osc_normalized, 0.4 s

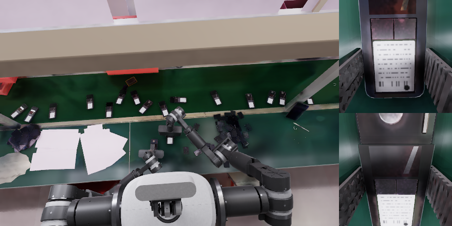R 425 -31 16, 0 1 -100, -12 -99 -1, 51. L 316 87 19, 27 -4 -96, -12 -99 0, 49. Camera 14 -15 1316, 41 -2 -91, -7 -100 -1

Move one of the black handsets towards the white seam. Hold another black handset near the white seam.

[0.000, 0.001, 0.002, 0.000, -0.001, 0.004, -0.59, 0.000, 0.000, 0.000, 0.000, 0.000, 0.000, 0.82]
